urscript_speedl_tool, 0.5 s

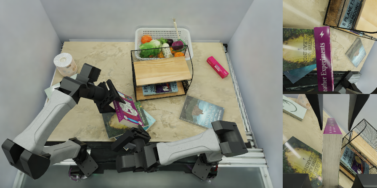R -9 773 254, -28 32 91, 69 -58 42, 21. L -94 709 331, 54 81 21, 72 -58 39, 60. Camera 939, 0 87 49, 100 -1 0

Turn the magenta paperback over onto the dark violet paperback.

speedl(in_tool([0.000, 0.000, 0.000, 0.00, 0.00, -0.01]), a=5) # right
rq_move(255) # right
speedl(in_tool([0.000, -0.002, -0.001, 0.00, 0.00, -0.01]), a=5) # left
rq_move(51) # left
